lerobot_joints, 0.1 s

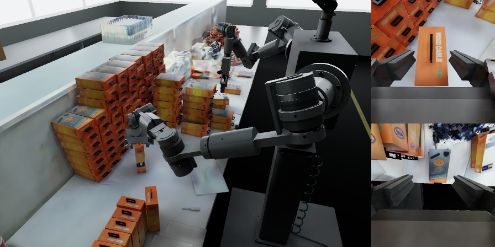R joints 124 -47 -81 -113 68 139 44, 333 -476 272, 2 1 -100, 0 -100 -1, 74. L joints 22 80 -16 -43 -89 40 27, 662 44 140, 25 -56 -79, -91 -41 0, 67. Camera 123 1049 942, 24 -82 -51, -96 -28 0
{"right_j1.pos": 124.0, "right_j2.pos": -46.5, "right_j3.pos": -80.6, "right_j4.pos": -113.1, "right_j5.pos": 68.1, "right_j6.pos": 139.0, "right_j7.pos": 43.7, "right_grip.pos": 100, "left_j1.pos": 22.5, "left_j2.pos": 80.4, "left_j3.pos": -16.5, "left_j4.pos": -42.6, "left_j5.pos": -88.8, "left_j6.pos": 40.0, "left_j7.pos": 27.3, "left_grip.pos": 90}

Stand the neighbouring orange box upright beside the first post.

{"right_j1.pos": 124.0, "right_j2.pos": -46.5, "right_j3.pos": -80.6, "right_j4.pos": -113.1, "right_j5.pos": 68.1, "right_j6.pos": 139.0, "right_j7.pos": 43.7, "right_grip.pos": 100, "left_j1.pos": 22.5, "left_j2.pos": 80.3, "left_j3.pos": -16.2, "left_j4.pos": -42.9, "left_j5.pos": -88.4, "left_j6.pos": 39.7, "left_j7.pos": 27.0, "left_grip.pos": 92}
